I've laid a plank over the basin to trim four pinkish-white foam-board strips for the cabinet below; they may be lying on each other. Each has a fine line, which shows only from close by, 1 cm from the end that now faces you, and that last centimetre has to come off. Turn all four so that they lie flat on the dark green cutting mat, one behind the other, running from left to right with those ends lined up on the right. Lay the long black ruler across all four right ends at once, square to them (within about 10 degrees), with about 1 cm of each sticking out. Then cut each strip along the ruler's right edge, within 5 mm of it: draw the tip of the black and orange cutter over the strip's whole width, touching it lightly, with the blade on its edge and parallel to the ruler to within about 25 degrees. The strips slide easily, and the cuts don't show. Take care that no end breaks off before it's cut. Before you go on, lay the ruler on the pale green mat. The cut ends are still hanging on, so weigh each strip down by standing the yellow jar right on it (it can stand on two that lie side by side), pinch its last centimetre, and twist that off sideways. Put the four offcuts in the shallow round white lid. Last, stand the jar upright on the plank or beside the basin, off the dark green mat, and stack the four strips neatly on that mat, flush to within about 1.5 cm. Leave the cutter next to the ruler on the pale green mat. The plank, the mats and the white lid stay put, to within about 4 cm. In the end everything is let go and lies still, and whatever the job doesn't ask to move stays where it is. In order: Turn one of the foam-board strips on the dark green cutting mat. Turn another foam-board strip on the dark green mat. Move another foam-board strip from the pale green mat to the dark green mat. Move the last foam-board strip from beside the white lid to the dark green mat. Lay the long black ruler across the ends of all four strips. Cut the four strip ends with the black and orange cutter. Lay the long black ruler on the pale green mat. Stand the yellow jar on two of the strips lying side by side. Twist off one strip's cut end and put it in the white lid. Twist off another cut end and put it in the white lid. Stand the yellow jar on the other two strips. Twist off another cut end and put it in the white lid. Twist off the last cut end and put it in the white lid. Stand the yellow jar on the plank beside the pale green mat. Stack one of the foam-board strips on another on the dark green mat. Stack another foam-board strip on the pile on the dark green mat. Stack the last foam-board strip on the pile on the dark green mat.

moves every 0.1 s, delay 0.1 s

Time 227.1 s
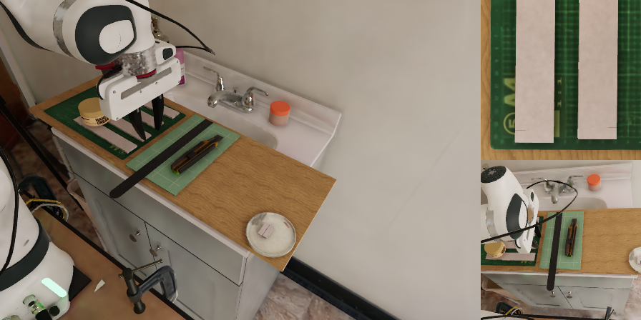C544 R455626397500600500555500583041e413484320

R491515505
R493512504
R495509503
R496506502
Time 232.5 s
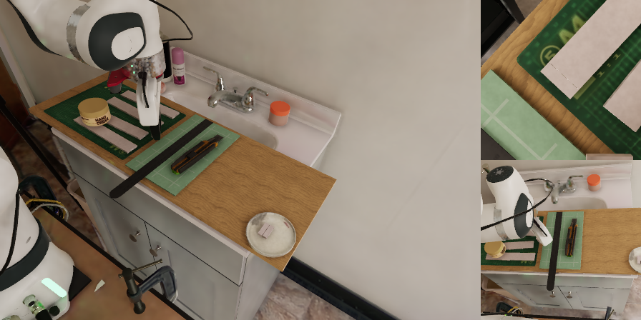C544 R458627399500600500485500599028e417484322

R499503499
R499502500
hold
hold
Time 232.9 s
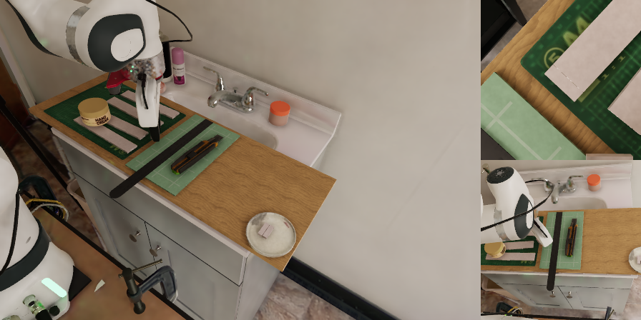C544 R458627398500600499485501599028e417484322

hold
hold
R502493500
R504485498501501500490
R518482484501505500490
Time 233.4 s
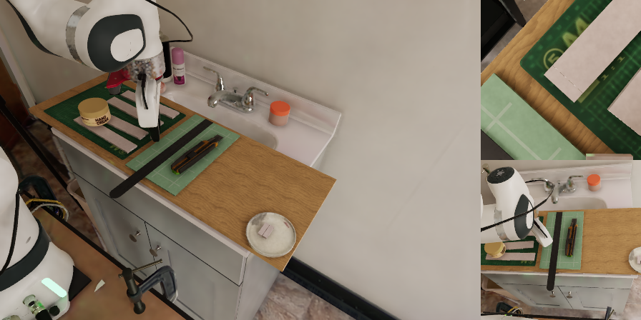C544 R458627398500600500486500599028e417484320

R531480469500509500490
R547484451499514500490
R557489439499517499490
R562493433499518499490
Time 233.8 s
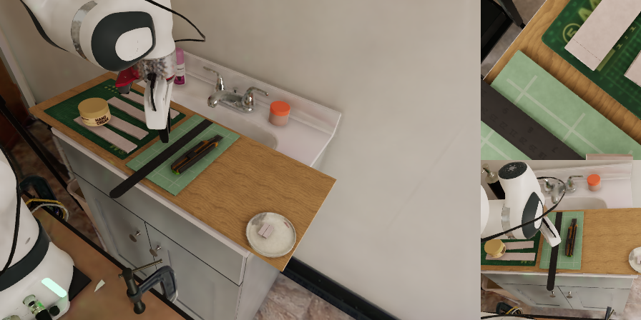C544 R467623391499600501495499600028e416484316

R563496431498518499490
R563497431497518499490
R563497432497518499490
R564497433497518499490
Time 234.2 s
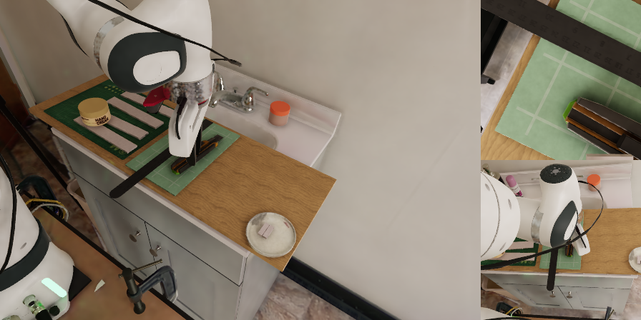C544 R488622370499600503519497598028e416484312

R567497434496517499490
R569499435496517499490
R571502434495517500490
R569505437494516502490
